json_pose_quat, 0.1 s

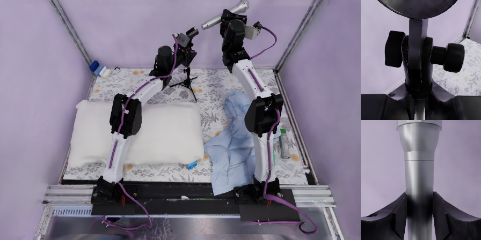R 679 -178 390, 96 -23 14, 10 -16 -98, 33. L 621 -39 244, 70 -71 7, -72 -70 0, 7. Camera -120 9 855, 51 2 -86, 1 -100 -2
{"right": {"position": [0.679, -0.178, 0.390], "rotation": [0.427, -0.440, 0.488, -0.621], "gripper": 0.033}, "left": {"position": [0.621, -0.039, 0.244], "rotation": [0.285, 0.627, -0.265, 0.675], "gripper": 0.007}}

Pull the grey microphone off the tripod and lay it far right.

{"right": {"position": [0.662, -0.205, 0.360], "rotation": [0.390, -0.527, 0.434, -0.618], "gripper": 0.000}, "left": {"position": [0.621, -0.040, 0.244], "gripper": 0.000}}
